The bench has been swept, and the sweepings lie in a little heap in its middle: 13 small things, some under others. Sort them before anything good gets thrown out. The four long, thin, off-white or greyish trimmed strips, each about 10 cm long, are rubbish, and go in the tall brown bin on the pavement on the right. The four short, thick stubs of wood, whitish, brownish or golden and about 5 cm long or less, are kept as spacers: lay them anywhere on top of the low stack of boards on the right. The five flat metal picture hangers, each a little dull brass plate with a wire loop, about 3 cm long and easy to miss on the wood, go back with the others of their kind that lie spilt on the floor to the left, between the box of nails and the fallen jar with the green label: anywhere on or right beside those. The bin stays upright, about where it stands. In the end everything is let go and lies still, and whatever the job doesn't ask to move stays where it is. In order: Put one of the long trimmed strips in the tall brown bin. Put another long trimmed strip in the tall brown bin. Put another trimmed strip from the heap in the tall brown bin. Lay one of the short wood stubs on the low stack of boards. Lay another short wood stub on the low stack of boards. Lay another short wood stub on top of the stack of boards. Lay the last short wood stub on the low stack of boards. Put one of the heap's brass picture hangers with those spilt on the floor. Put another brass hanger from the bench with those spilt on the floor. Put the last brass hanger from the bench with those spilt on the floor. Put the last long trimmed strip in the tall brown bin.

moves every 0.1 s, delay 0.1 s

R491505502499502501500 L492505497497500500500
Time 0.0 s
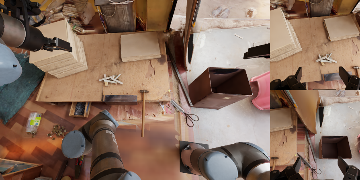C568 R599591312504587549599501490088 L419596334506589545599499488088

R481509504499504501500 L484510494494500501500
R462519508497507502500 L468520488488500502500
R446527511496510503500 L454527483483500503500
R429535514495513504492 L439536476477500503500
R416541516495516504492 L428542472473500504500
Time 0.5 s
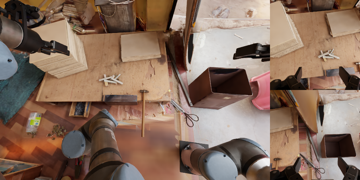C568 R591595314505588547599503485088 L413601332505593537599499488088

R408546518494518504492 L426543471472500504500
R403548519494518505490 L428542471473500504500
R401549519493519505488 L438536475477500503500
R400550519493519505492 L448530479480500503500
R399550519493519505492 L462522484485500502500
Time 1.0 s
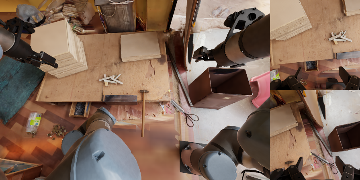C568 R561610320508592539594506465079 L390614323501600509599500489088

R398550519494519505493 L472516488489500501500
R398549520494519505490 L482509493493500501500
R398550520494519505493 L489505496496500501500
R397550520493519505493 L494502498
R397550520493519506493 L497501499
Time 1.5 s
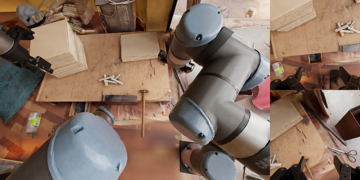C568 R534623325510595531585508449070 L384618320500600500599500488088

R397550520493519506489 L498500500
R397550520493520506492
R398550520493520506492
R398550520493520506492
R398550520493519505489
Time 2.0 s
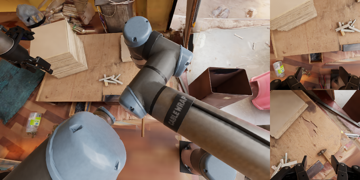C568 R503638331510597522573508432059 L383618320500600499599500488088

R397551520493519505492
R397551520493519505492
R397551520494519506492
R397551520494519506489
R398551520494519506492
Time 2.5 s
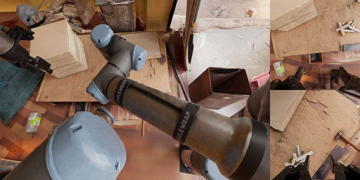C568 R470654338507599512556506417049 L383618320500600499599500489088

R398551520493519506493
R398551520493519506493
R403548519493518505488
R408546518494517505491
R423539515495515504491
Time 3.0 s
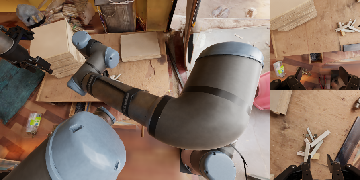C568 R442668343504600505540503408042 L383618320500600499599500489088

R435533512495512503491
R452524509496509502500
R465518506497507502500
R478511503498504501500
R487507502
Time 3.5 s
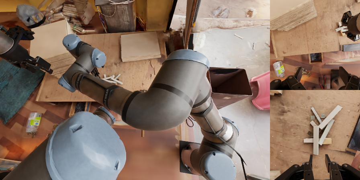C568 R423677347500600500528500404033 L383618320500600499599500489088

R493504500
R497502500
R498502500
hold
hold
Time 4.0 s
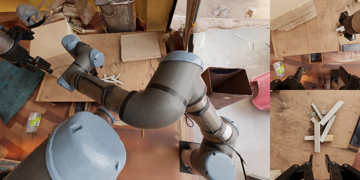C568 R422678347500600500527500404033 L383618320500600499599500489088

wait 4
R502509501
R504518502
R504531502
R505540503
R505540503
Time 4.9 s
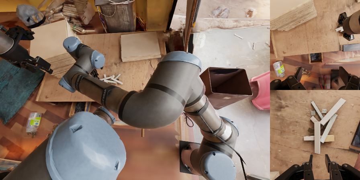C568 R422683347500600500527500404033 L383618320500600499599500489088

R504536502
R503529502
R502523501
R502516501
R502510501
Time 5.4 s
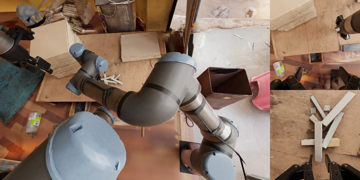C568 R422692348500600500527500404033 L383618320500600499599500489088

R502506501501500500467
R502504501501500500467
R503502502501500500467
R503501502
R502494501500500500476
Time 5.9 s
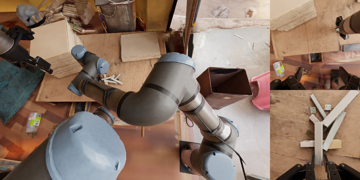C568 R423694348500600500527500404018 L383618320500600499599500489088

R501488501500500500482
R501476501500500500482
R500464501500500500482
R500458501
R500456501
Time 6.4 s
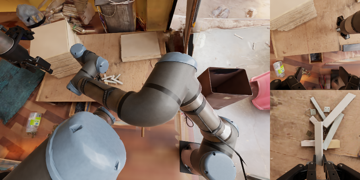C568 R423690348501600500527500404018 L383618320500600499599500489088

R500462501
R500468501
R500477501
R500484501
R500489501
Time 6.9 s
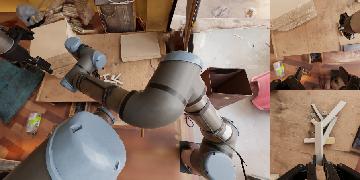C568 R423681348501600500527500404018 L383618320500600499599500489088

R500492501
R500495501
R500497500
hold
hold
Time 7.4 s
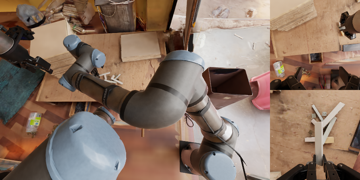C568 R423678348500600500527500404018 L383618320500600499599500489088

hold
hold
R500502500
R500502500
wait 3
R511500499
R522499497499502500490
R544496495498503500490
R563491493498504501490
R582489490497505500490
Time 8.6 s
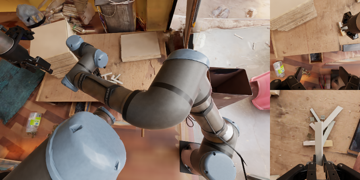C568 R430679347501600499525499403018 L383618320500600499599500489088

R597487488497506500490
R606486487497506500490
R611486486496506500490
R614486486496506500490
R615486485496507500490
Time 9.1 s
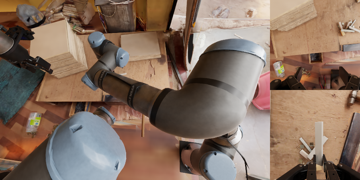C568 R457675345501600496520496402018 L383618320500600499599500489088

R616486485496507500490
R616486485496507500490
R616486485496507501490
R615487485496507501490
R615487485496507501490
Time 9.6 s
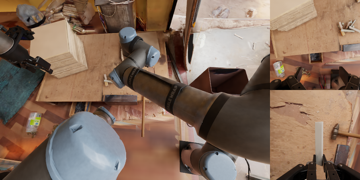C568 R491672341501600492513492401018 L383618320500600499599500489088

R615487485496506500490
R615487485496506500490
R615487484496506500490
R616486484496507500490
R616486484496507500490
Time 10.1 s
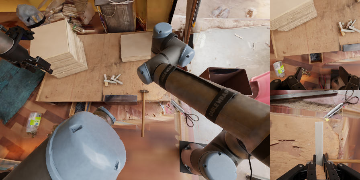C568 R530668337500599487506487401018 L383618320500600499599500489088

R616486484496507500490
R615487484496507500490
R615487484496507500490
R615487485496507500490
R616487485496506500490
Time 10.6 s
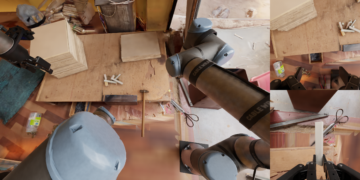C568 R564664333499599483499483401018 L383618320500600499599500489088

R616486484496506500490
R616486485496506500490
R616485485497507500490
R616487485497506500490
R616490485498505500490
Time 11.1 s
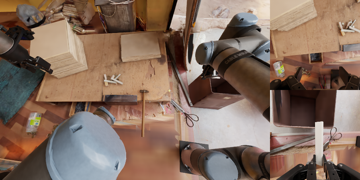C568 R599660329498598479492479403018 L383618320500600499599500489088

R609510486498503500490
R602529487
R578557490
R557579493
R534597495
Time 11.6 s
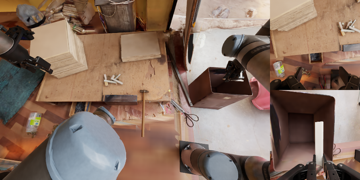C568 R629668326497597478489478403018 L383618320500600499599500489088

R519607496
R509613498
R504615498
R502614498
R501613498
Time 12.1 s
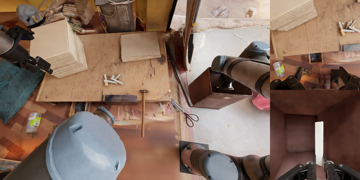C568 R633701326497597478489477403018 L383618320500600499599500489088

R501601498
R500589498
R500573499
R500561499
R500546499
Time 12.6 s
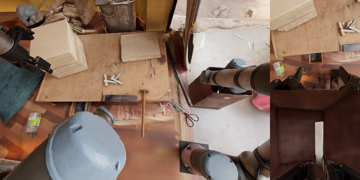C568 R633727325497597478489477403018 L383618320500600499599500489088

R500534500
R501522500500500500514
R501513500500500500513
R501506501500500500513
R501503501501500500513
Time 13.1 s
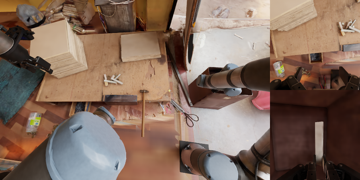C568 R633737325497597477489477403018 L383618320500600499599500489088

R501501501501500500513
hold
hold
hold
hold
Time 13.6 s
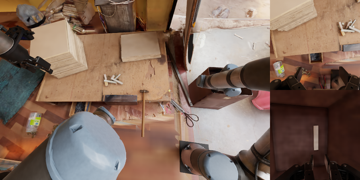C568 R634737325497598478489478403031 L383618320500600499599500489088

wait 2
R500488500
R500477500
R500453500
R500433501
R500413500
R500399500
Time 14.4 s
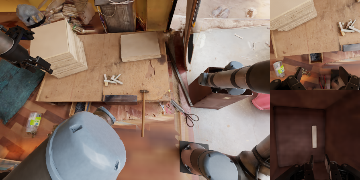C568 R634728325497598478489478403031 L383618320500600499599500489088

R500389500
R500384500
R500381500
R500380500
R493380500
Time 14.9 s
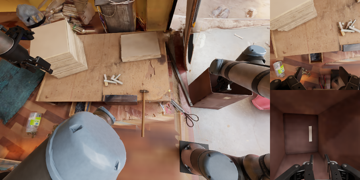C568 R634692325497597478489478403031 L383618320500600499599500489088

R485382501
R460400503
R436417506
R414447508501501499500
R399472510501503499500
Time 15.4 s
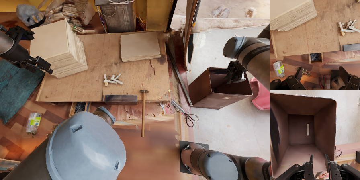C568 R623662326497598478489478403031 L383618320500600499599500489088

R391492511502504499500
R386506511503506499500
R384513512504507499500
R383517512505507498500
R383519512505508498500
